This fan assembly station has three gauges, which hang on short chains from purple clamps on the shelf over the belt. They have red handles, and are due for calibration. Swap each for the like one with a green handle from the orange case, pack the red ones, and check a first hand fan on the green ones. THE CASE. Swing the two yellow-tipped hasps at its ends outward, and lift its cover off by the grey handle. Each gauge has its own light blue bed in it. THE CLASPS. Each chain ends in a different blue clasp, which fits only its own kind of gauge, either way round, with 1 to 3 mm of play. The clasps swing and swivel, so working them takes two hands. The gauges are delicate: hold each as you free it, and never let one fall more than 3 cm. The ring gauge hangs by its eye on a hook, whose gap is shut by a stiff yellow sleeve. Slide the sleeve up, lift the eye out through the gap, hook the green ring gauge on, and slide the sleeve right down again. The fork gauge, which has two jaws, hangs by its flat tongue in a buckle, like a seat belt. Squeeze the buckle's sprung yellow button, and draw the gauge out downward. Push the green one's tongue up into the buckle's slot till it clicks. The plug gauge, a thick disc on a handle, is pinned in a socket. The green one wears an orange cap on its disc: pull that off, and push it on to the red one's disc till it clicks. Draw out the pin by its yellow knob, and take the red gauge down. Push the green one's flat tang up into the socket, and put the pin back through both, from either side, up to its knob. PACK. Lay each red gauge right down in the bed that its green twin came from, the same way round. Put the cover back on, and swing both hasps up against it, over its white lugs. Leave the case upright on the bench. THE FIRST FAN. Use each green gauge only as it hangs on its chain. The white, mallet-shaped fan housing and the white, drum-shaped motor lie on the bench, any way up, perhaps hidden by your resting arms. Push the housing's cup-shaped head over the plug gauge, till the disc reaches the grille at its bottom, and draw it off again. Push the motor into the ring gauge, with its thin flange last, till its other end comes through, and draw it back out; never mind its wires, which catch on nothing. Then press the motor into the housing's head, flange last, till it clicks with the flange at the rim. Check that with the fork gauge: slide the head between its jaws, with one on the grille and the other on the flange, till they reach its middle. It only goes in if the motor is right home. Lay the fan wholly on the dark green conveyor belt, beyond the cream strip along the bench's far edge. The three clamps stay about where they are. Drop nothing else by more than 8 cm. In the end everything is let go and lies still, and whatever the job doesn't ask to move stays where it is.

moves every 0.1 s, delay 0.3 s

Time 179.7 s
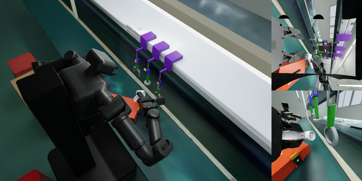C549 R505789493474554580502583444033e522741358 L464774541595526483482499402060e338742503

R482494564497528515490e445552597
R484495558497525513490e448532593
R485494552498522512490
R491485532499513507490
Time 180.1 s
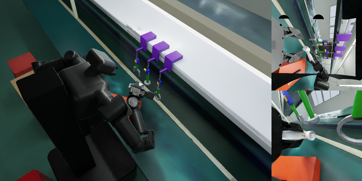C549 R500788518499559581459573446033e508770387 L464774541595526483482499402060e338742503

R493476515500504502490
R501484506e511493515
R500494504e510495506
hold
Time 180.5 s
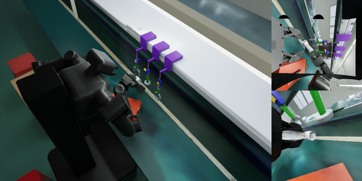C549 R496784534511563577437564457033e493777416 L464774541595526483482499402060e338742503

hold
hold
hold
hold
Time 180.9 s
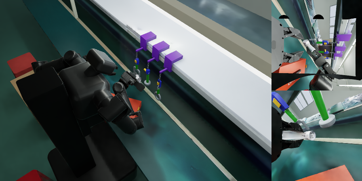C549 R496782535512562577437565457033e496775419 L464774541595526483482499402060e338742503

hold
R500494501502499502490
R501488502504498503490
R504487501503500502490
R502490500e517491507
R500488501e522488510
R501486501
R500486500
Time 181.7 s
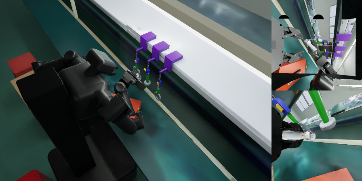C549 R496778535509560579435564459033e497775419 L464774541595526483482499402060e338742503

R500485500
R499482501e515488513
R499482501e517487513
R500489501
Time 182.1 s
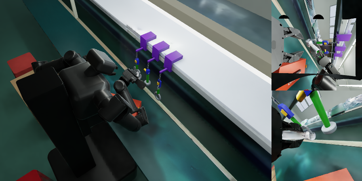C549 R496773535510560579435564459033e503771423 L464774541595526483482499402060e338742503

R500496501
hold
hold
hold
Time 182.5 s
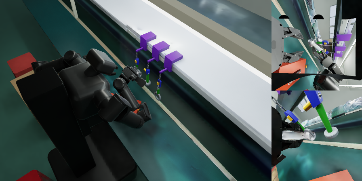C549 R496768536510560579436565459033e507768426 L464774541595526483482499402060e338742503

R500509500
R500519500
R500526498
R500526498
R505528487498497497490
R509530476496494495490
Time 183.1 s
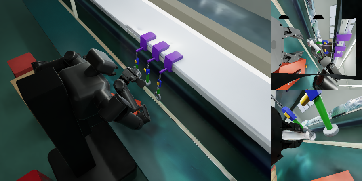C549 R496773536510559580436565459033e506770423 L464774541595526483482499402060e338742503

R519526458495490490490
R524521446494487486490
R528520440493486485490
R526519440493485485490
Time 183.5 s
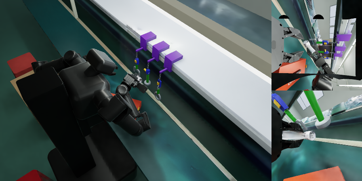C549 R498783530507561579443567453033e507771410 L464774541595526483482499402060e338742503

R529519440494486484490e518461423
R530519440494486484490e513452427
R533520441494484484490
R538518443495483482490
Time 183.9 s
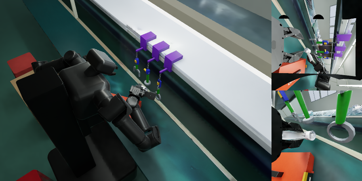C549 R508791507504566575471573437033e519761381 L464774541595526483482499402060e338742503

R546516446498482480490
R548516449500481480490
R556514454502480480490
R559512461504478480490
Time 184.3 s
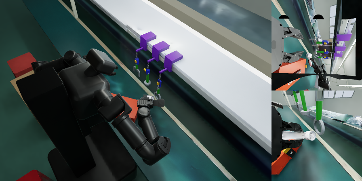C549 R521798485502568573507573432033e525737356 L464774541595526483482499402060e338742503

R567508471507477479490
R569505479509477479490
R570503494510477477490
R568502507510477476490
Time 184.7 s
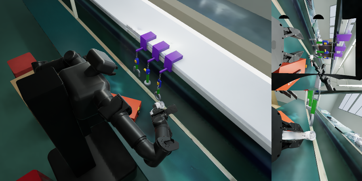C549 R541802469495562578549570448033e526718348 L464774541595526483482499402060e338742503

R553501533507482476490e509550533
R540502551504488476490e509549540
R516499565503493480490
R505500566500499483490
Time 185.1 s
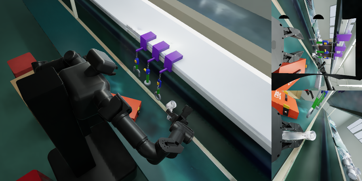C549 R567805469486555582584551481033e529727354 L464774541595526483482499402060e338742503

R493499568499500485490
R490501568498500486490
R489501562499500487490
R491501555499501489490e497523541
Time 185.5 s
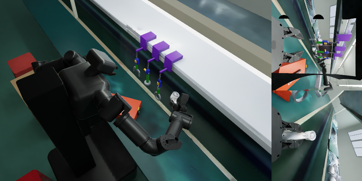C549 R575807493497558582596523488033e531742370 L464774541595526483482499402060e338742503

R494509533499501494490e494518529
R496511518501500497490
R502518504
R499521501
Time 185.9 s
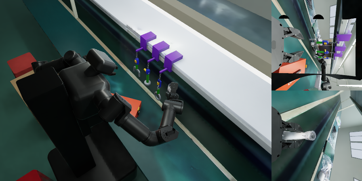C549 R571808516508559580599505487033e532751386 L464774541595526483482499402060e338742503

R499513499
R498505499
hold
hold
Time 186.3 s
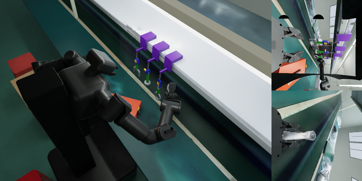C549 R571814519509559580599503486033e530754390 L464774541595526483482499402060e338742503

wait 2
R500500500500501500523
R500500500500501500523
R500500500500500501520
R500501500499500501509
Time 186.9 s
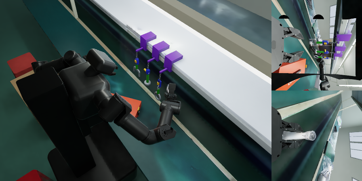C549 R571815519509559580599503486034e530754390 L464774541595526483482499402060e338742503

R500487493
R499472487
R501465481
R499466479
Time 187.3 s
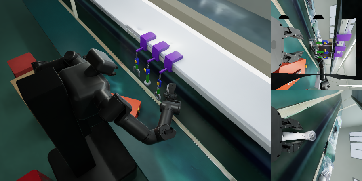C549 R570814518509560580599504486054e530754389 L464774541595526483482499402060e338742503

R498470474
R498473470
R498480470
R498482473e495488474
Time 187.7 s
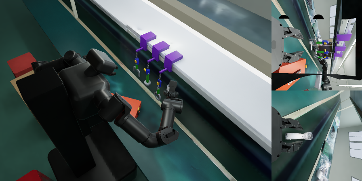C549 R569799510509559580599504486054e532748379 L464774541595526483482499402060e338742503

R498492483e495496485
R499499494
R499502498
hold
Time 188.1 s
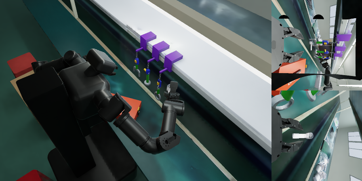C549 R569792501509559580599504486054e531743370 L464774541595526483482499402060e338742503

hold
hold
hold
hold
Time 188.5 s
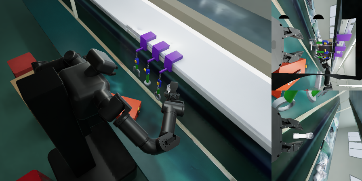C549 R568792500509559580599504486054e531743369 L464774541595526483482499402060e338742503

hold
hold
hold
hold
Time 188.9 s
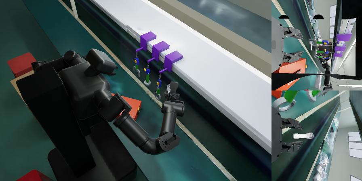C549 R568792500509560580599504486054e531743369 L464774541595526483482499402060e338742503

hold
hold
hold
hold
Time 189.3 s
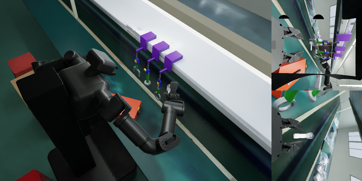C549 R568792500509560580599504486054e531743369 L464774541595526483482499402060e338742503

done
